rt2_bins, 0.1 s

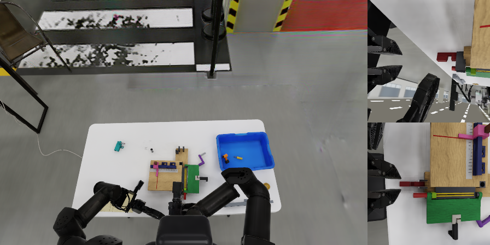R 251 27 78, 25 -1 -97, -3 -100 1, 22. L 197 120 59, -34 -88 -34, 2 -37 93, 22. Camera 55 -30 1339, 49 2 -87, 1 -100 -2

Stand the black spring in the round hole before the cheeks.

0 128 128 128 128 128 128 201 128 128 128 128 128 128 200
